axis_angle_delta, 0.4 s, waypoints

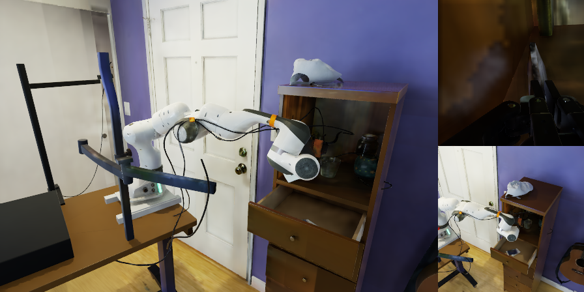R 601 472 -346, -53 79 -31, 85 51 -16, 8. Camera 1202 -466 77, -75 58 -31, 61 79 0

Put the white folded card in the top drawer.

position: 1.5 -2.5 1.0; rotation: 0.04 -0.60 -0.80 1.9; gripper: 0.0
